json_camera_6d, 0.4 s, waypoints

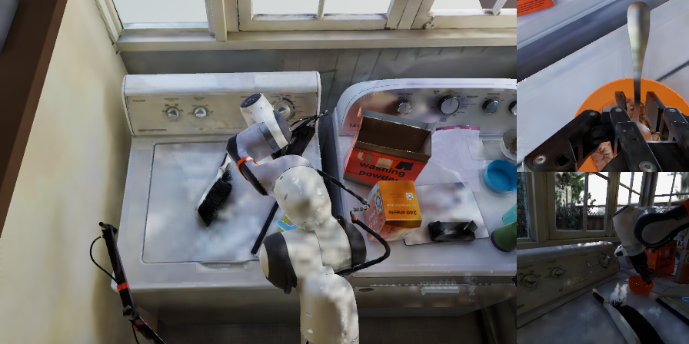R 130 16 1337, 45 63 64, -50 76 -41, 22. Camera 1239, 0 -47 -88
{"arm": {"position": [0.130, 0.016, 1.337], "rotation": [0.743, 0.138, -0.655, -0.500, 0.765, -0.406], "gripper": 0.022}}

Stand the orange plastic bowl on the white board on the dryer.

{"arm": {"position": [0.130, 0.014, 1.333], "rotation": [0.744, 0.138, -0.653, -0.501, 0.763, -0.409], "gripper": 0.022}}
